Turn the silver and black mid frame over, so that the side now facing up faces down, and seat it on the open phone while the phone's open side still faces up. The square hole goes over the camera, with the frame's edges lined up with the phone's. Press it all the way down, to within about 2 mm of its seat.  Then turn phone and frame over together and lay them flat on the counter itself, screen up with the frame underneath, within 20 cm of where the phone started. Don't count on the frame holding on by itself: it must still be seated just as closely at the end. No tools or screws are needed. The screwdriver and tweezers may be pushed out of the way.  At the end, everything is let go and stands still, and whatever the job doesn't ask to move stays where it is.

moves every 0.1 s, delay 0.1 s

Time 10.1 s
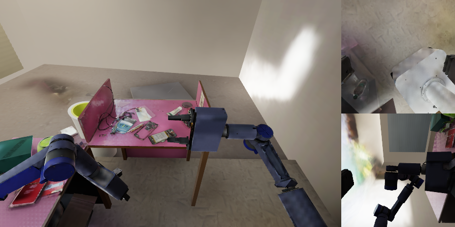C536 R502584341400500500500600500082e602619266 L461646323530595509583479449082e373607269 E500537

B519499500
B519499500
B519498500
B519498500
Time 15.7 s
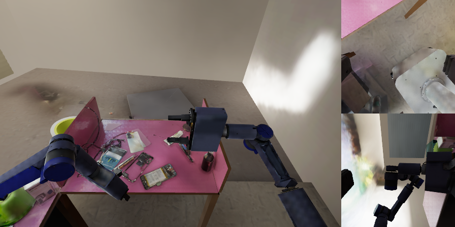C536 R502581345400500500500600500082e601616270 L460643326530595509583479449082e372604273 E500537

B519499500
B519498500
B518498500
B518498500
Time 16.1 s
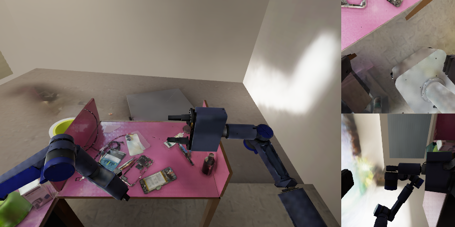C537 R504584340400500501500600500082e603619265 L462646322530595509583479448082e374607269 E500537

B518499500
B519499500
B519499500
B519499500
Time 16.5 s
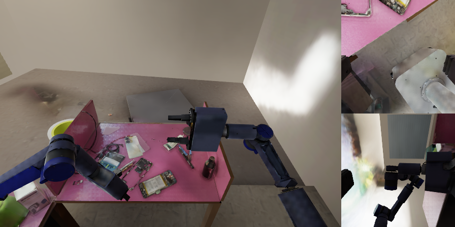C536 R499584346400500501500600500082e598619271 L457646328530595509583479448082e369607275 E500537

B519499500
B519498500
B519498500
B519498500
